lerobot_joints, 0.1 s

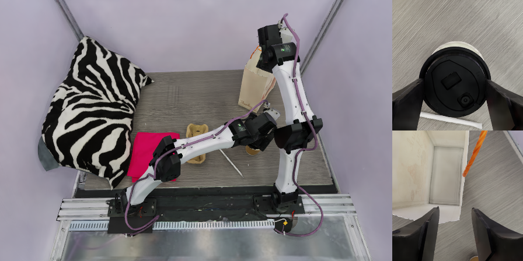R joints 12 119 142 -71 33 30, 485 -282 314, 66 -41 -63, -52 -86 1, 40. L joints -68 133 126 -41 -17 -17, 254 -226 147, 51 -49 -70, -70 -72 0, 72. Camera -170 9 952, 50 2 -87, -1 -100 -3
{"right_j1.pos": 11.9, "right_j2.pos": 118.7, "right_j3.pos": 142.2, "right_j4.pos": -71.4, "right_j5.pos": 32.8, "right_j6.pos": 30.1, "right_grip.pos": 45, "left_j1.pos": -68.5, "left_j2.pos": 132.7, "left_j3.pos": 126.3, "left_j4.pos": -40.6, "left_j5.pos": -17.3, "left_j6.pos": -17.3, "left_grip.pos": 82}

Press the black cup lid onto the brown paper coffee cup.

{"right_j1.pos": 11.4, "right_j2.pos": 120.7, "right_j3.pos": 144.0, "right_j4.pos": -72.0, "right_j5.pos": 34.0, "right_j6.pos": 31.1, "right_grip.pos": 46, "left_j1.pos": -68.4, "left_j2.pos": 132.7, "left_j3.pos": 127.5, "left_j4.pos": -43.3, "left_j5.pos": -17.1, "left_j6.pos": -17.4, "left_grip.pos": 75}
